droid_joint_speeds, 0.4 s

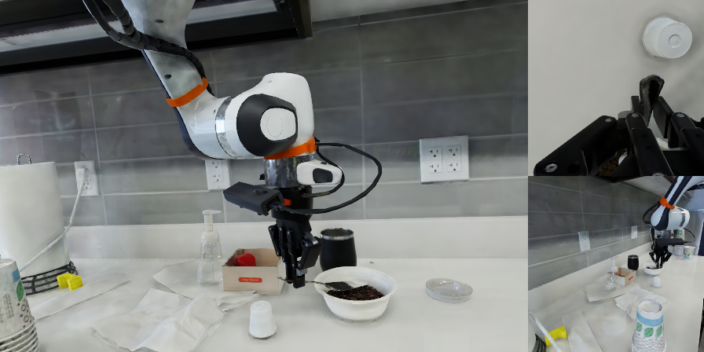R joints 6 9 -19 -138 7 147 15, 487 -112 99, 1 2 -100, 55 83 2, 15. Camera -20 -329 342, 88 46 -11, 46 -89 -7

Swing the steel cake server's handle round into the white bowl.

[-0.03, 0.13, 0.03, 0.05, 0.08, 0.07, -0.03, 0.99]
